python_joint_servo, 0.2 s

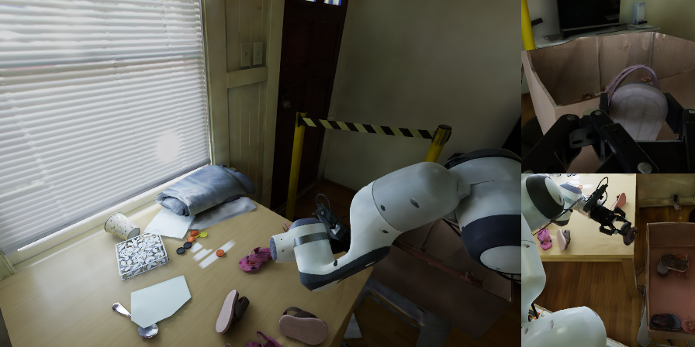R joints 42 72 -16 -73 -37 81 -32, 522 66 132, -19 -97 -17, -98 19 0, 54. Camera 176 702 754, 73 -45 -52, -51 -86 3
arm.servo_j([0.734, 1.265, -0.273, -1.276, -0.637, 1.422, -0.554])
arm.gripper.move(0.054)

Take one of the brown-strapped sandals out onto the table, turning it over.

arm.servo_j([0.722, 1.370, -0.245, -1.099, -0.601, 1.387, -0.566])
arm.gripper.move(0.014)
